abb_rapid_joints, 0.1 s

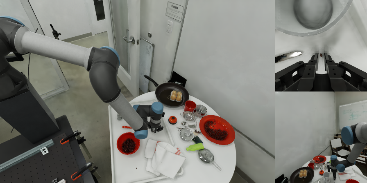R joints -219 18 46 -154 -90 -69, 607 -317 30, 0 0 -100, 50 -87 0, 13. Camera 175 -684 1019, 42 56 -71, 80 -60 0
MoveAbsJ [-218.7,18.2,46.1,-154.2,-90.0,-68.8], vmax, fine, tool0;
g_MoveTo 13.4;

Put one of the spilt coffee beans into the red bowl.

MoveAbsJ [-218.5,18.5,45.5,-154.0,-90.0,-68.6], vmax, fine, tool0;
g_MoveTo 13.2;
